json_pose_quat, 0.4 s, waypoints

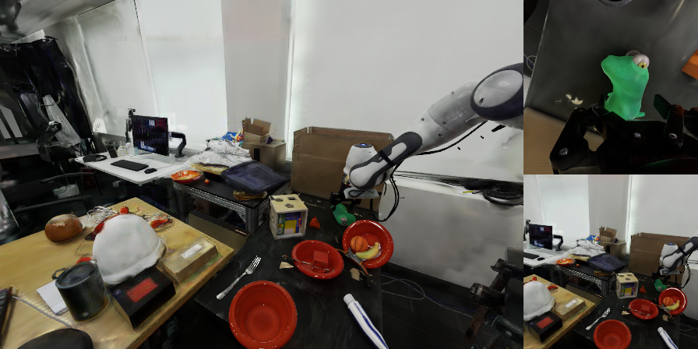R 675 -320 60, 13 -9 -99, 62 78 1, 82. Camera 323 524 565, 70 -62 -36, -66 -75 1
{"arm": {"position": [0.675, -0.320, 0.060], "rotation": [0.075, 0.328, 0.941, -0.023], "gripper": 0.082}}

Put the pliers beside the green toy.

{"arm": {"position": [0.648, -0.184, 0.100], "rotation": [0.107, 0.101, 0.989, 0.010]}}
